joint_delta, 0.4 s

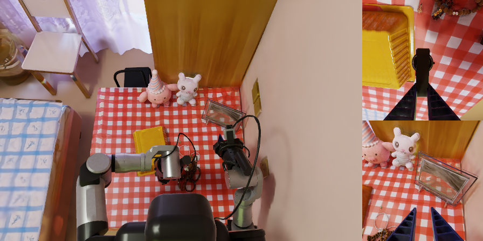R joints -12 -8 -8 -138 -14 87 -93, 446 -226 250, 82 11 -57, 14 -99 1, 24. L joints -80 30 -81 -97 70 92 78, 312 76 107, 4 21 -98, -97 -23 -9, 17. Camera 79 -30 1334, 38 -1 -93, -4 -100 -1

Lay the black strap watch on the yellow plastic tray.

R500500500500500500500499 L555662560416455377369483
